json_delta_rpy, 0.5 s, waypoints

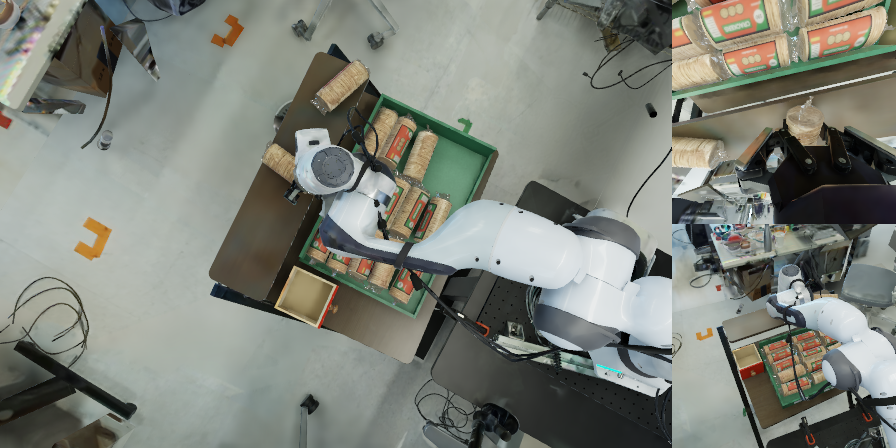R 851 69 151, 27 -3 -96, 10 99 0, 53. Camera 655 237 1225, 6 -11 -99, -85 -52 0

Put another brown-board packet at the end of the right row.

{"arm": {"position": {"x": -46.9, "y": -13.1, "z": 54.6}, "rotation": {"roll": 0.4, "pitch": 0.9, "yaw": -5.7}, "grip": 0.16}}
